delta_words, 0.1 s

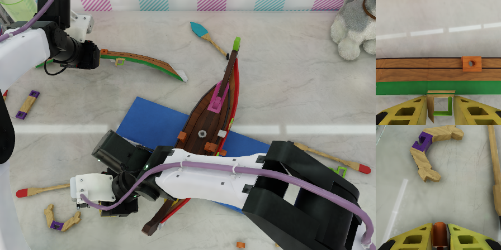R -198 691 171, -64 76 -14, -23 0 97, 12. L -276 659 540, 7 87 49, 99 0 -13, 23. Camera 714, -2 89 46, 100 2 0

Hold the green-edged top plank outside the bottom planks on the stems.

R left 1 down 7 near 1 tipright 1 close 12 L right 0 tipaway 0 close 23
